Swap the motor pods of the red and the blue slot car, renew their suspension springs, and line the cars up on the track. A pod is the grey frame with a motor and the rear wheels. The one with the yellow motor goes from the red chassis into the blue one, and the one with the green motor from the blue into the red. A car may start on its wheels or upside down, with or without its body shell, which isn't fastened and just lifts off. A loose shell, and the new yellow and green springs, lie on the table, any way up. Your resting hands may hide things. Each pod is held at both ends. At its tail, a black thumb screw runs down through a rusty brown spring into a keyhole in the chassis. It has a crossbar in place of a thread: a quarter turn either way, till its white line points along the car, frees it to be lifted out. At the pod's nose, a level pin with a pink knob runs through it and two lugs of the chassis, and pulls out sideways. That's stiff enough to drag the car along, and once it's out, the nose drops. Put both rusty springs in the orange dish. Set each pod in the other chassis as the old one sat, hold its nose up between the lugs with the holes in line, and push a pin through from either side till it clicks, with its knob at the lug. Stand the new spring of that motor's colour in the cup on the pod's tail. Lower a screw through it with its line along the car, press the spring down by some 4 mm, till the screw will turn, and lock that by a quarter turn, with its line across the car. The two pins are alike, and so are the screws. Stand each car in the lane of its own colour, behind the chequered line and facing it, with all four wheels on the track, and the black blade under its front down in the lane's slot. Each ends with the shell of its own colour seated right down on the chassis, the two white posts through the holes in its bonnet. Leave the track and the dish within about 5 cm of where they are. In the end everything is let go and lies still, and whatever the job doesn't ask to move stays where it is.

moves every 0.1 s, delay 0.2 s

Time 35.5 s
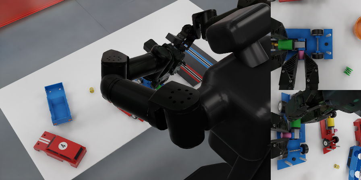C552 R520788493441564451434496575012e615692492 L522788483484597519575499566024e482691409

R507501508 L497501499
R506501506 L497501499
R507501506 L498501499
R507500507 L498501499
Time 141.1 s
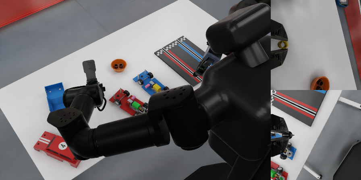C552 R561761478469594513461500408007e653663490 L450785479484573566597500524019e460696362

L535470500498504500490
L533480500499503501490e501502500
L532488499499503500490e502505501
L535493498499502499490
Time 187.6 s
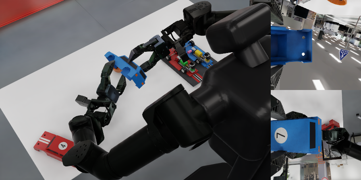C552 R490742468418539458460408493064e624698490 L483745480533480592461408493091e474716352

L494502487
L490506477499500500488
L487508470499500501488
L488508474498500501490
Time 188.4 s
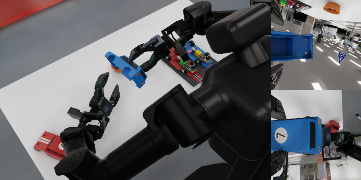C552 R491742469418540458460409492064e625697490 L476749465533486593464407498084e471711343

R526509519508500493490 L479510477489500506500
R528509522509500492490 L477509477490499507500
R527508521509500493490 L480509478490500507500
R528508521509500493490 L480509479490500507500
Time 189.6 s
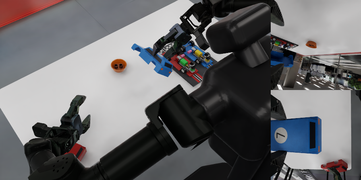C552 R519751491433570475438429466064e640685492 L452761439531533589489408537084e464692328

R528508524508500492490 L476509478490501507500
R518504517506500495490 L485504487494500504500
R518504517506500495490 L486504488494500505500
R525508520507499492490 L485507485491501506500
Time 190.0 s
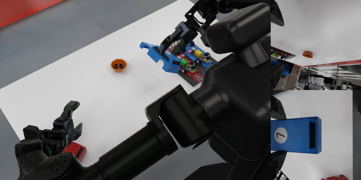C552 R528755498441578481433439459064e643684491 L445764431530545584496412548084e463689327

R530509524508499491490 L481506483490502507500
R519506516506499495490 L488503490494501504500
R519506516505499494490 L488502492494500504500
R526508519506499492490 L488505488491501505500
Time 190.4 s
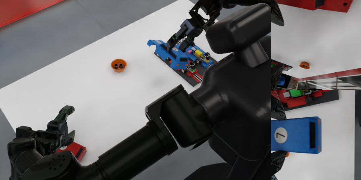C552 R537757506448585489428450452064e645682491 L440768425527557577504419559084e462686326

R529508525508499491490 L486503488491502506500
R520506516505500494490 L491501494494501504500
R519506516505500494490 L491501494494501504500
R526509520507499492490 L491503492491502506500
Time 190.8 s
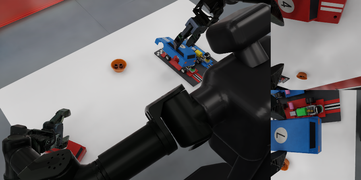C552 R546760513458590495425462447064e646680491 L435770420525568569510427568084e462684326

R530509524508499491490 L489502491490502507500
R520505516505499494490 L493499496495501504500
R520505515504499493490e499503500 L494500497495501503500
R526508520506499491490e499503500 L492503493491502505500
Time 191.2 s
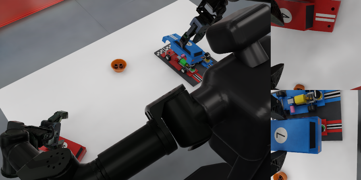C552 R555763521467594503422474442064e646679491 L432772416521578559517438576084e461683327

R527509523507499491490 L492502494490502505500
R518505514504499494490 L496500498494501503500
R517505514504499494490 L496500499494502504500
R520506516505498493490 L494502495491503505500
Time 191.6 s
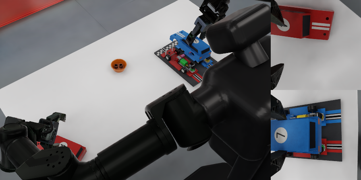C552 R565766528478597510421488439064e646679491 L429773413517586548522449583084e461683328

R520506515504499493490 L495500498492502504500
R513504511503500496490 L497501499495501503500
R506502505 L495502497491503505500
R503501501 L493503493486504507500
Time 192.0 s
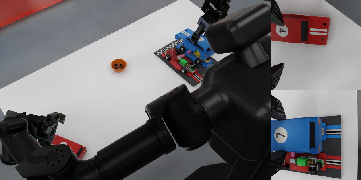C552 R571768534485598515422498438064e645679492 L426774410513592537527460588084e460683330

R503501501 L497499501492502504500
R503501501 L497500500493502503500
R503501501 L495502496490503504500
R502501500 L496501498491503504500
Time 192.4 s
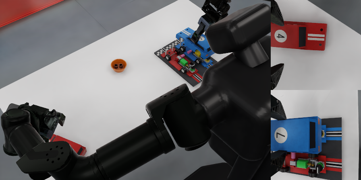C552 R572768534486598516422499438064e645679492 L424775407507597522533477592084e459685334

L498500500495501503500
L497501499494501503500
L496501496491502503500
L497501498491503503500
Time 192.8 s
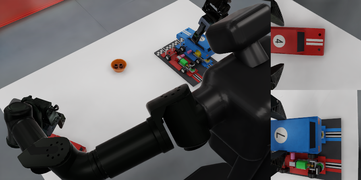C552 R573768534486598516422499438064e646679492 L422776405503600510536490593084e458686338

L498500500496502502500
L500500502
hold
hold
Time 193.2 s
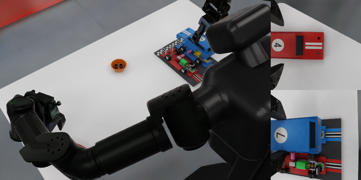C552 R573768534486598516422499438064e646679492 L421776404500600500539500592084e458688342

R500502500 L501506501
R500503500 L501512501
R500507499 L502520500
R500510499 L502525499
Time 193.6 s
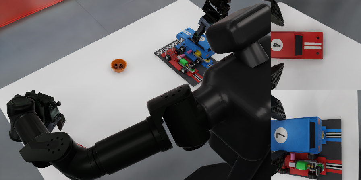C552 R573769535486598516422500438064e646679492 L421777404499600501540500592084e458688342

R500516498 L503520499
R500520498 L503513499
R500521498 L501506500
R500520499 L501503500
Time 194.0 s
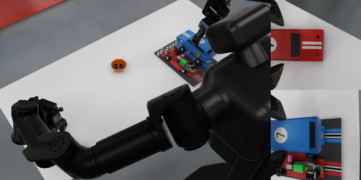C552 R573773535486598517422500438064e645680491 L421785404499600501540500592084e458691344

R499515499 L501502500500501499468
R499512498 L501502500500501499468
R498508499 L500500501500500500474
R499506499 L500500501500500500488
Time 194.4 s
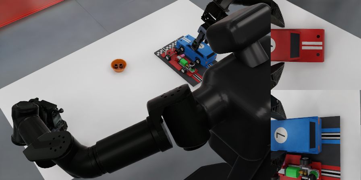C552 R573780535486598516422500438064e644683491 L421786404500600500540500592072e459691345

R499503500 L501495500500500500489
L500489500500500500489
R499501500500500500517 L499486500
R499501499500500500517 L498485501
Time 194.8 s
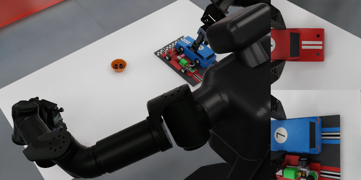C552 R573782534486598516422500438064e644683491 L422785404500600500540500592064e458691344

R499501499500500500514 L499487502
R500500499500500500507 L499489502
L499491501
L498491501
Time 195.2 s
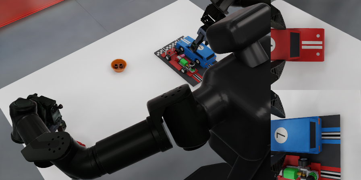C552 R573782534486598517422500438079e644683491 L422781404500600500540500592064e458689343

L498491501
L498490502
L498493501
L499497501
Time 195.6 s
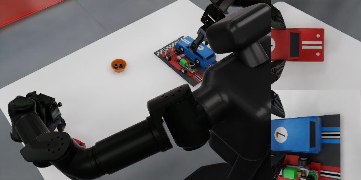C552 R573782534486598517422500438080e644684491 L422778404500600500540500592064e458688342

hold
hold
hold
hold
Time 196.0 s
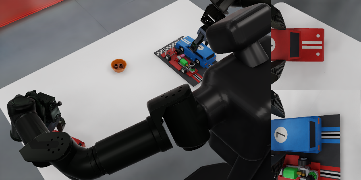C552 R573782534486598517422500438080e644683491 L422777404500600500540500592064e458688342

R501493499 L505498506
R502485498 L510498511502500500490
R498474497502499500500 L519498519503501500490
R495468495503498501500 L524497523503501500490
R493468494502498502500 L527497525503502500490
R492468494504497502500 L526497524503502500490
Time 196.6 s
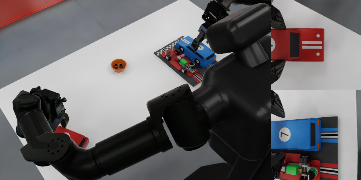C552 R574776532487598517422501437080e646681491 L426775410499600503540497592064e458688341

R488466492505496502500 L527498526503502500490
R486465490505496502500 L528497527504502500490
R490477495504497502500 L519498517
R491477495503497502500 L518498516502501500490
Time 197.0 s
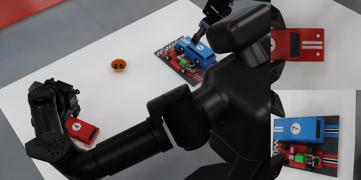C552 R570763528484596521425502434080e650677490 L436774421499600508541493591064e459690341

R490472492504497501500 L522498522503500500490
R485465491506496502500 L529497527504502499490
R490477494504497502500 L518499516
R488483492504498502500 L518498517502501500490
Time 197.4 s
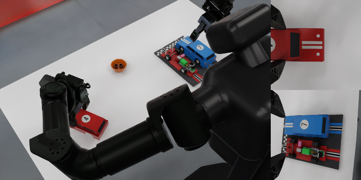C552 R567753525482595526427505431080e652675490 L444773429499599512542489590064e459692343

R484483487505497501500 L522498522503501501490
R479480483505495502500 L529497527504502500490
R485486489504497502500 L518498516
R483493486504497501500e494508502 L518499517502501500490
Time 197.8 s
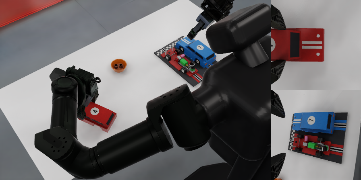C552 R562745520479593531430508429080e652674490 L452771438498599516543486589064e460694346

R477496480506495501500e489512503 L522498522502501501490e500502513
R471497473506494502500 L530497526503502500490e500503516
R482498482503496502500 L518497517
R481499482504495501500 L518498517502501500490
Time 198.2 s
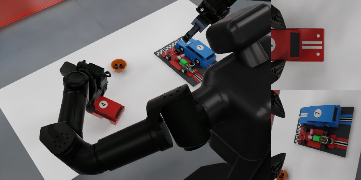C552 R554742514476590537433513427080e649676491 L461771446498598519544483588064e460697350

R477500480508495501500 L521497523503501501490
R471501471508493502500 L529496527504502500490
R482502479505495501500 L518497517
R483505481505495500500 L517497517502501500490
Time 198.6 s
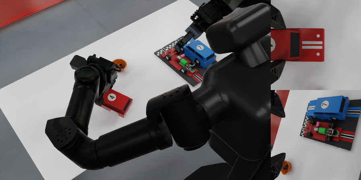C552 R546741507472585544438518424080e643680492 L469769455498597523545480587064e461699356

R480507481508495500500 L521497523503501501490e502501517
R476509474508493501500 L528496527504502500490e503502521
R484507482505495501500 L518497517
R488515485504497500500 L518497517502501501490
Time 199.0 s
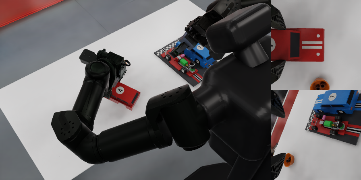C552 R538743499468580551442526423080e636685493 L477768463498596527546477586064e463701362

R487522487507497500500 L521497523503501501490
R485530481506495499500 L528496527504502500490
R491521487503497499500 L516498517
R496514492501498500500 L518498517502501500490e503497516
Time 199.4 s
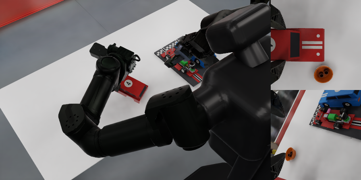C552 R532749494464574557446533422080e630691492 L485767472498595531547473584064e465703369

R496510497502499500500 L521497522503500501490e505498521
R496513495502499499500 L527495526503501501490
R496508497 L518498517
R499504498 L516498517502501501490
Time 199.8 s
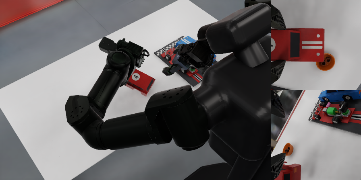C552 R530755491463572558448536422080e627696491 L493766481497594535548470583064e467704376

L520497522503501501490
L528496526504502500490
L517497517
L514498514502500501490e505495515
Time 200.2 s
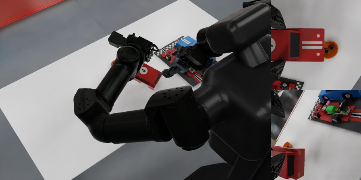C552 R530756490463572558449537422080e626697490 L501765489497592539549468581064e471705384

L514498517e506494517
L517497516502502501490
L512498513
Re499494503 L509499510
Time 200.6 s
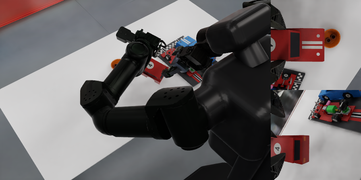C552 R529756490463572558449537422080e626697490 L508764496497591541550466580064e474705390

Re499494503 L508498509502500500490
L506498507
L504500504e500494506
L505500504e500493507
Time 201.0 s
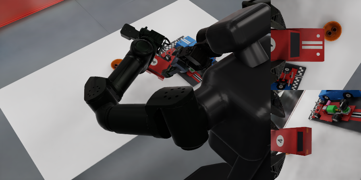C552 R529756490463572559449537422080e625696491 L511763500497590543550464579064e477704394

L504499506
L506499506501501501490
L506499505
L503499503
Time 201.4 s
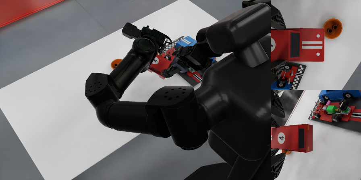C552 R529756490463572559449537422080e625696491 L513763502497590544550464578064e477703395

L501499502
hold
hold
hold
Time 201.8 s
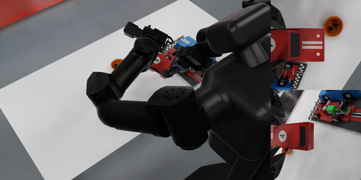C552 R529756490463572559449537422080e625696491 L514763502497590544551464578064e478703396

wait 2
R498504503
R496507505
R494511509
R493513509
R495513509500500500500
R496510506
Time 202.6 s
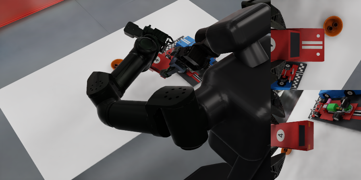C552 R527759492462572558449536422080e625696491 L514763502497590544551464578064e478703397

R497508505
R497506504
R497506504
R497506504
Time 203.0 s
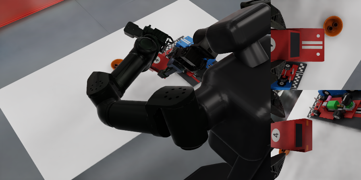C552 R526763495462572558449536422080e624697490 L514763503497590544551464578064e478703397

R497507504
R498505503
R499503501
R499502501
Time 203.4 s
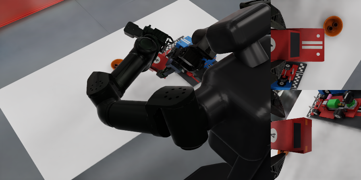C552 R524765497462572558449536422080e623697490 L514763503497590544551464578064e478703397

hold
hold
R500501499500500501472
R500501499500500501472
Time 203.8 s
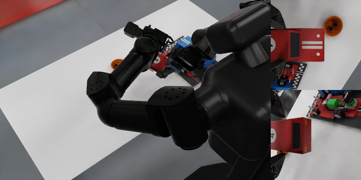C552 R524765497462572558449536422080e623697490 L514763503497590544551464578064e478703397

R501501500500500500478
R500500500500500500489
R500500500500500500489
R500500500500500500489
